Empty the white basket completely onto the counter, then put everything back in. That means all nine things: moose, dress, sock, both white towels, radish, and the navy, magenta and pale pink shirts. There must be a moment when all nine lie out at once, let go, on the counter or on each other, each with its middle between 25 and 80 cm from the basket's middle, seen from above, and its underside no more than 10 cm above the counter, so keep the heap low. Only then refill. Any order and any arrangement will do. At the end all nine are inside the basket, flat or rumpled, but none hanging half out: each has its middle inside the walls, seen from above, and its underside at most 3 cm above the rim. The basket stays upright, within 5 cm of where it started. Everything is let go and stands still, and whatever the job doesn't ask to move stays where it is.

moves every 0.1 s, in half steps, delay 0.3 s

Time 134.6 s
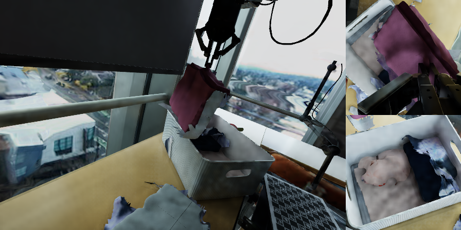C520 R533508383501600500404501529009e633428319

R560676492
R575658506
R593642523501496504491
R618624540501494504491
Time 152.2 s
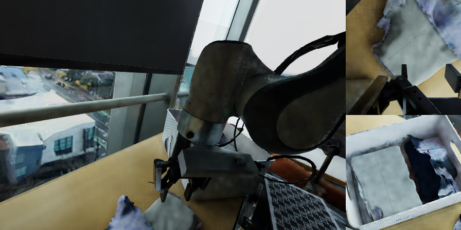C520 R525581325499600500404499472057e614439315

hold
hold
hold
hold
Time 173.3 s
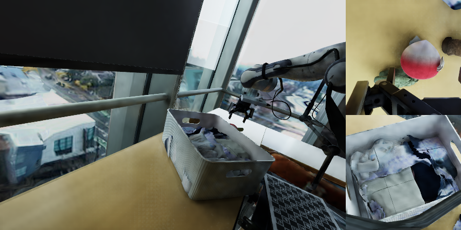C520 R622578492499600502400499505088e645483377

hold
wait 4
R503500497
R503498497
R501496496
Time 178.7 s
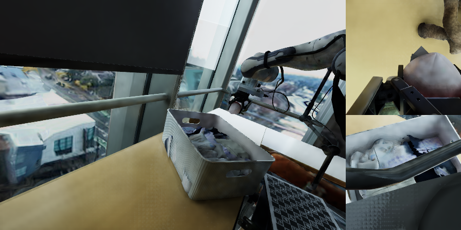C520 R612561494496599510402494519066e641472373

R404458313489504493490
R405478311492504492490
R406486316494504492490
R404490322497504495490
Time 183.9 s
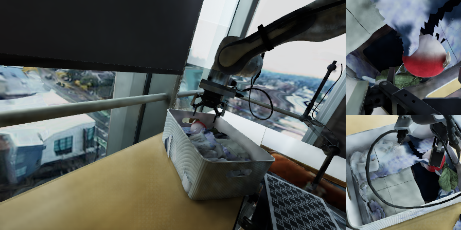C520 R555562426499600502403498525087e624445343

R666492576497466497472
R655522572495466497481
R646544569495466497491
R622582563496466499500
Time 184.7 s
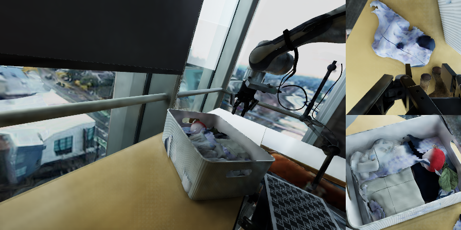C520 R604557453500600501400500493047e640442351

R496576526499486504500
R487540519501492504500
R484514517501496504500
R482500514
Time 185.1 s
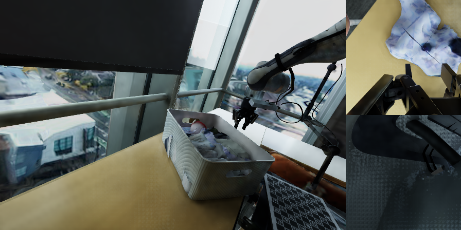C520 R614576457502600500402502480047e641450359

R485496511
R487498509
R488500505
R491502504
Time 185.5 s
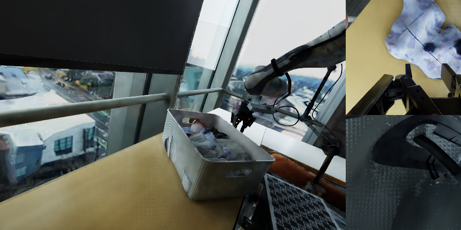C520 R614580458502600501403502477047e640453361

R493504502
R498504501
hold
hold
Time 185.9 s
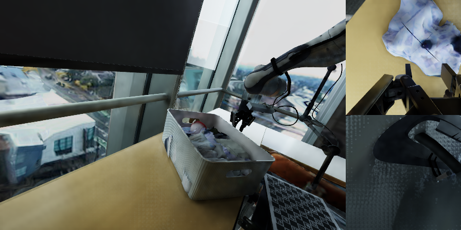C520 R612579459500600501403500477047e640453361

hold
hold
hold
hold
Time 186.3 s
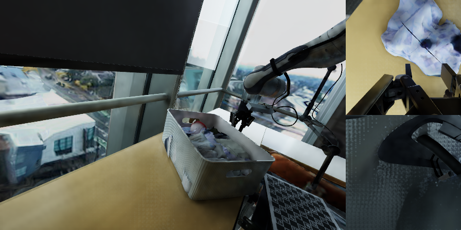C520 R612580459500600501403500477047e640454362

hold
R504528493
R509556488
R509576488
R510586492
R507572498
R504552501
R499534506
R498526508
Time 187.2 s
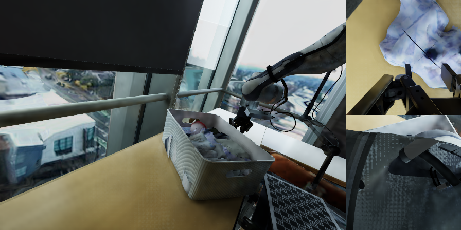C520 R613590457500600498403500478047e640457364

R498520508503500503460
R498522508504500501460
R498524508504500501460
R497526503504500501467
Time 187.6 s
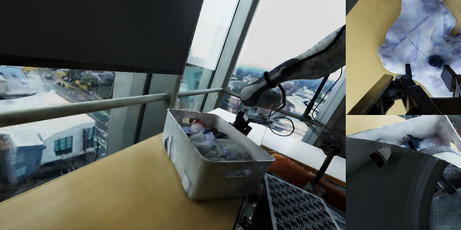C520 R614594457500600498403500478045e639460366

R498528501504500501476
R502528500502500500486
R506528501502500499491
R506526501502500499491
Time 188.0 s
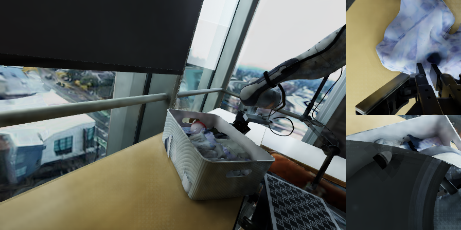C520 R613594458500600499403499478012e639460366

R506526501502500499491
R506526501
R506526501
R506526501
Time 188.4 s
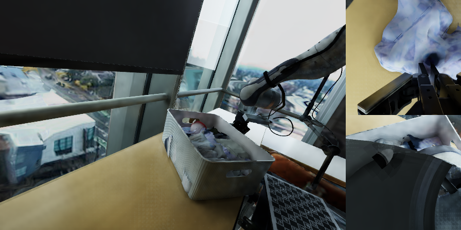C520 R613594458499600499403499478009e639460366

R504500501
R502474499
R500424492
R496374484
R493328469
R493302455
R497294439
R502298433
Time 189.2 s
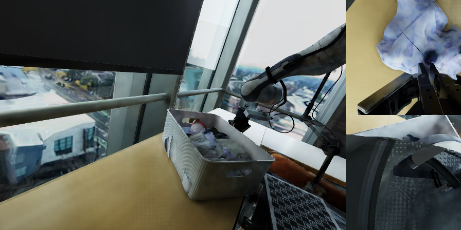C520 R612586459499600499403498478009e640456364

R506306427501502494491
R506314425501504494491
R501326412502522492491
R495336398504542493491
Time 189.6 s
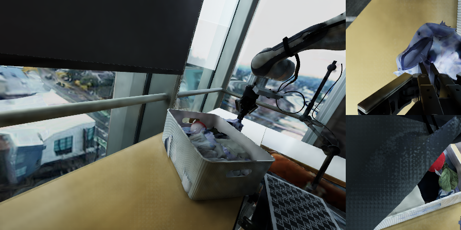C520 R608557455497600499403497475009e644442353

R483364370504554493491
R473388345504560493491
R468428323503564495491
R465458310503566495491
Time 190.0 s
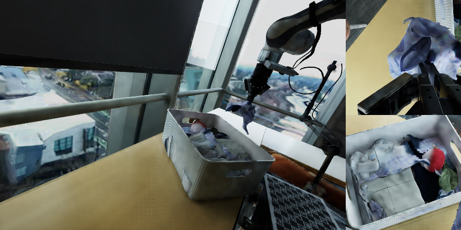C520 R605530445497600498401497485009e648431339

R464490304503566495491
R467508302503566495491
R469534309505552495491
R469552319507538496491
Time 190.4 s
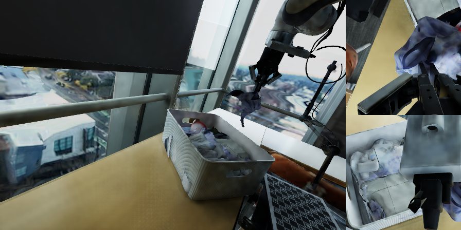C520 R596518423498600498401498514009e653423322

R480590357509524498491
R490622392510516500491
R498638458508510500491
R500644510508508500491
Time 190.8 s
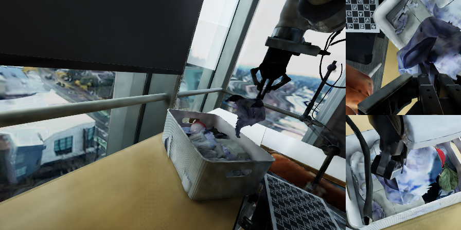C520 R587522395500600496407501536009e659420310

R487624561506508500491
R474608595506508500491
R474596595504506499491
R476592587504504499491
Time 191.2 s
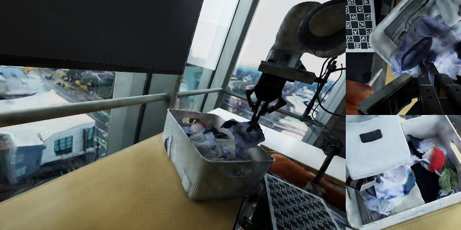C520 R585540387500600498408500538009e657420310

R485582562
R490572539
R496546524504500499537
R498522516504500499537
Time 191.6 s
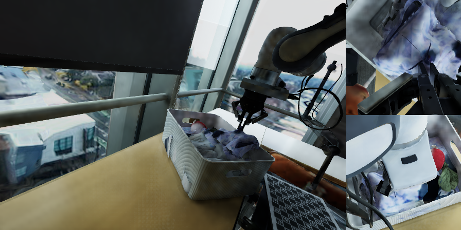C520 R582555397499600498409500541009e648424322

R501506515506500500537
R501498513506500500527
R503500511506500500518
R504500507504500499509
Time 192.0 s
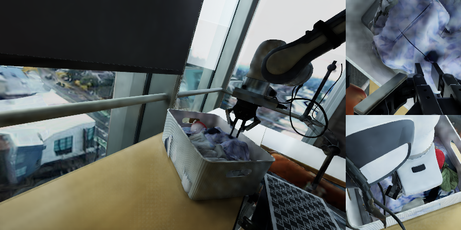C520 R581562400500600498409501541024e643427328

R505502505
R505502503
hold
R501502496
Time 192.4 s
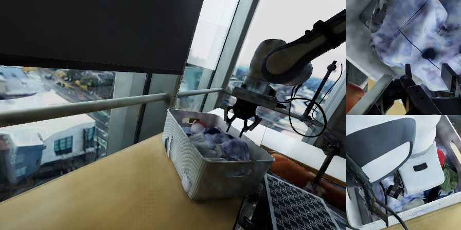C520 R581562401500600499409500541047e643428328

R500504494
R500504494
R501502496
hold
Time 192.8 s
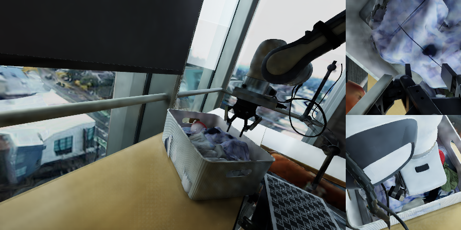C520 R581562402500600500409500541047e643428328

hold
hold
hold
R501468511
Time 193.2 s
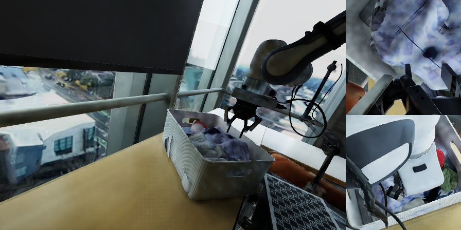C520 R581562401500600500409500541047e643428328

R502436523
R509428564500492500500
R517428599500486500500
R523448638498478500500
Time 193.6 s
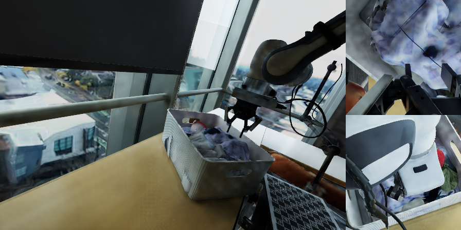C520 R581562402500600500409500542047e643427328

R530472662496474499500
R528494678495470497516
R522508685492470498516
R516520685492470498514
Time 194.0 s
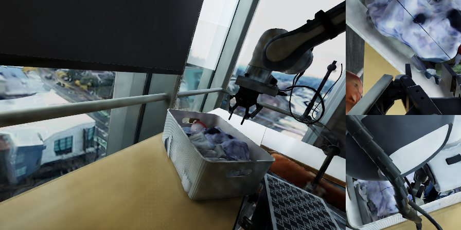C520 R584552415499600503407498538047e644428330

R509526686492470500500
R506540683491468502500
R504552682491468502500
R503572672491470504500
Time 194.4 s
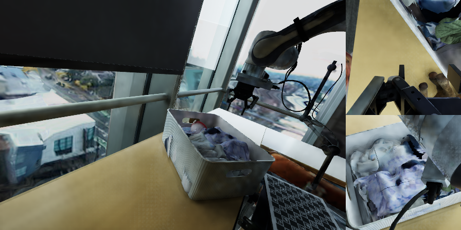C520 R590551441501600504403500526063e641436343

R499588663491470504500
R495594637490474506500
R490592615492476508500
R485574585496480509500
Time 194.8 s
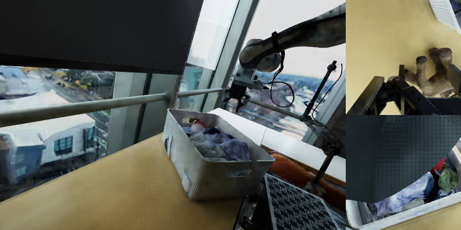C520 R594557465503600504401503514063e637452359

R484554564499484512500
R485528537497488512500
R486508521497490512500
R487496511495492511500
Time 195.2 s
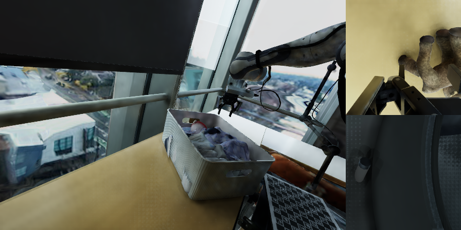C520 R596570481504600504400504505063e635472370

R489494503493494511500
R492496500493494511500
R494500499494494509500
R496502499494496507500
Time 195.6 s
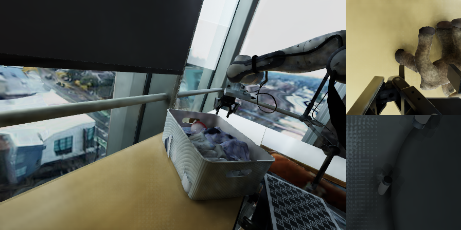C520 R595573485503600506400503502063e635478373

R498502500495498505500
hold
hold
hold
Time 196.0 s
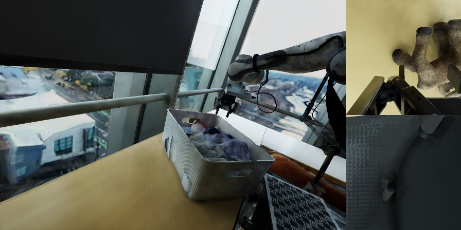C520 R594572484500600503400500501063e636479373

hold
hold
hold
hold
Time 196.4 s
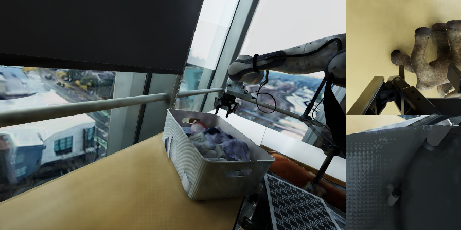C520 R594573485498600502400498500063e637481374

R507530498
R511560499
R511590499
R510608502
R508600508506500500500
R505582512508500502500
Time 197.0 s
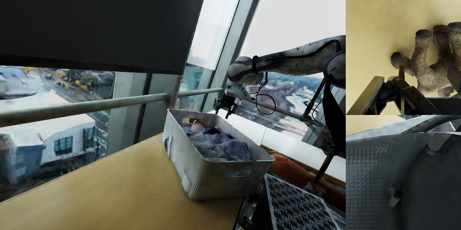C520 R594576484499600501400499500063e637483374

R503552513508500502500
R503530513506500501500
R503512513506500501460
R503502513506500501460
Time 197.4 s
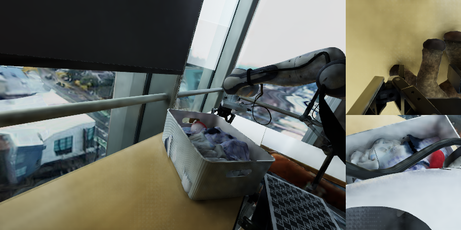C520 R595591483499600501400499500063e636489376

R503500513506500501460
R503500511506500501460
R504500509506500501460
R504502509504500501469
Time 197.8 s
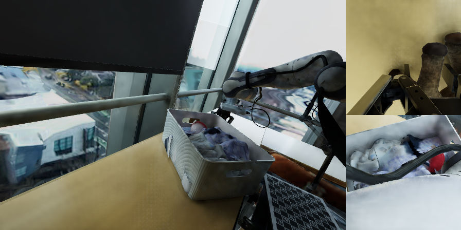C520 R595594483499600502400499500045e636491376

R505502503504500501473
R504504501502500500476
R504502499500500500477
R503502495500500500478
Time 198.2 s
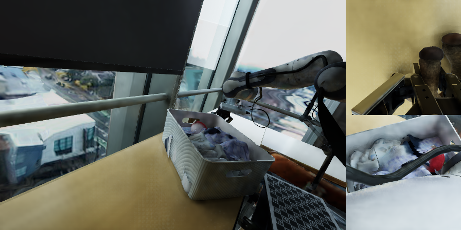C520 R595594484498600504400498500024e636491376

R503502495498500500478
R503502495
R504500493
R504500493
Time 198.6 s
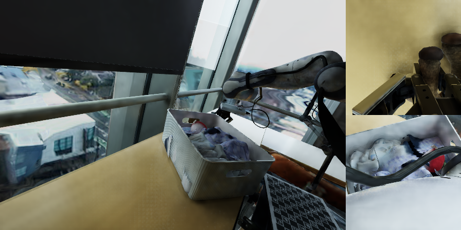C520 R595594485498600505400498500023e636491376

R504500493
R501500494
R501500494
R501500496
R501500496
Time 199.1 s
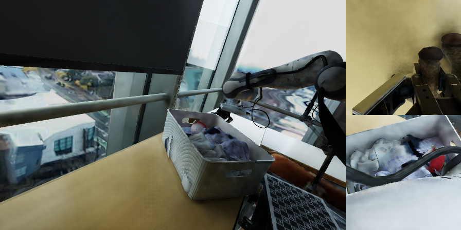C520 R595594485498600505400498500023e636491376

R501500496
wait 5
R498474500
R498446500
R498396500
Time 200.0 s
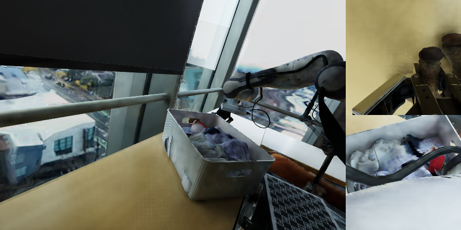C520 R596594484498600504400498500023e636490376

R496350501
R493312496504498501490
R492294490
R492292484502496499490
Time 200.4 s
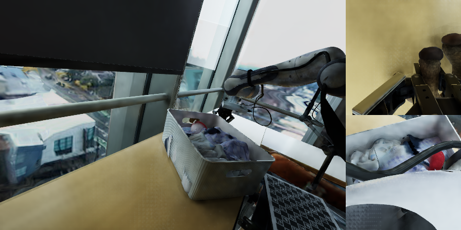C520 R596588484499600502400499500023e637486375

R491296479
R485308468502496499490
R483316461
R472338429502496499490
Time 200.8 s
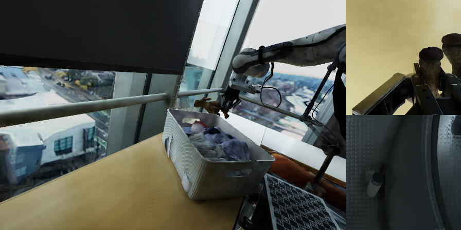C520 R595560482498600502400498500023e638471371

R464354403
R455392367503498497490
R450422343
R449456324505502497490
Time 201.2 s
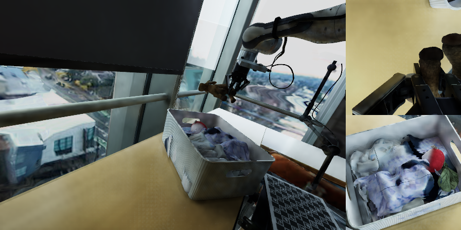C520 R592534475498600501400498497023e639457364

R452476321507502498490
R454488322509502498490
R455490326511502499490
R456488330513502499490
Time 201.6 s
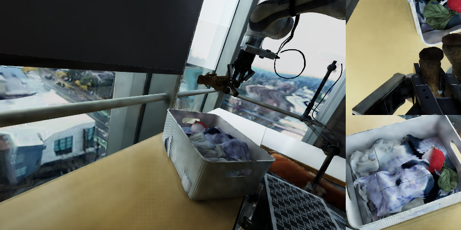C520 R584523452498600497400498494023e640441349

R452484336515502499490
R451492341515502499490
R450500345514502501490
R452534369514504501490
